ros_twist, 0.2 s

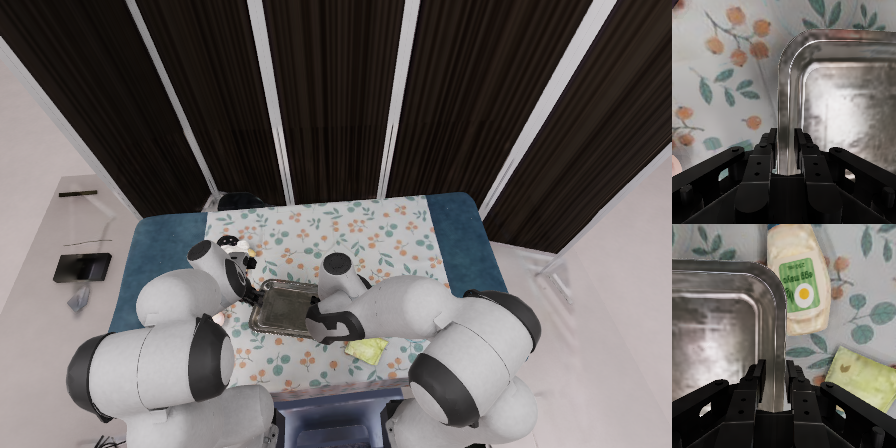R 313 -7 104, -1 6 -100, -19 -98 -6, 18. L 357 236 100, -6 -26 -96, -19 -94 26, 16. Camera -91 -13 1201, 56 -2 -83, -4 -100 -1

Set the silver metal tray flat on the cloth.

right_twist: {linear: {x: -0.218, y: 0.031, z: -0.043}, angular: {x: -0.01, y: 0.00, z: -0.40}}
right_gripper: {position: 0.000}
left_twist: {linear: {x: -0.124, y: 0.002, z: -0.044}, angular: {x: -0.01, y: 0.00, z: -0.40}}
left_gripper: {position: 0.000}
